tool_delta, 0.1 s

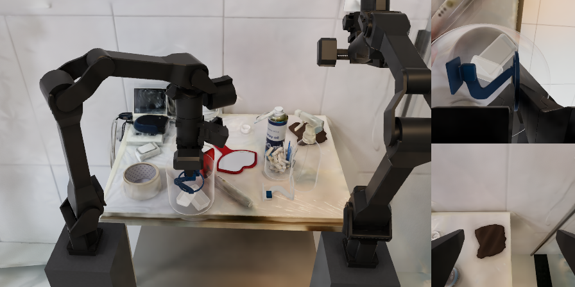R 328 449 952, 3 63 77, 100 0 -4, 86. L -61 623 743, -2 99 -13, 2 -13 -99, 3. Camera 741, 0 59 81, 100 0 0

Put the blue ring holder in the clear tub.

R500500500500500500500 L500498510500500500498
